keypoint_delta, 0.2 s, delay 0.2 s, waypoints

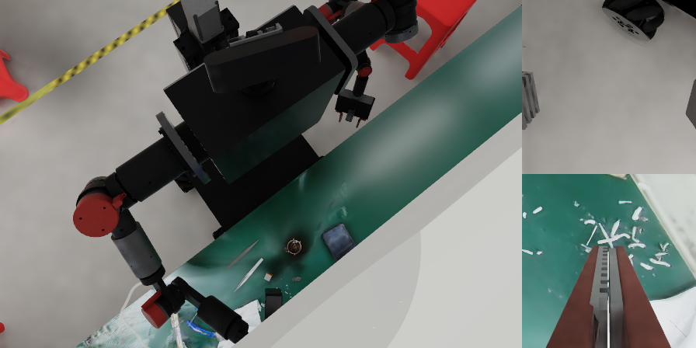R 32 1073 -220, 0 100 1, -2 1 -100, 1. L 384 1425 482, 3 94 -34, -91 17 38, 70. Base. Head -18 52. Camera 1104, 0 98 17, 100 0 0

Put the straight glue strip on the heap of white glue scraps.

R501512501499499495499499504 L500500500502501500501500500 B500500500 E500498
